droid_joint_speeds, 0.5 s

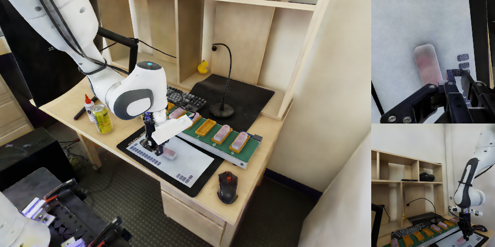R joints -5 16 -4 -144 5 159 -92, 457 -71 52, 0 2 -100, -97 22 1, 16. Camera 86 -468 632, 62 45 -64, 58 -81 -1

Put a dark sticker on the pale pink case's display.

[0.00, 0.06, 0.08, 0.10, -0.04, -0.05, -0.17, 1.00]
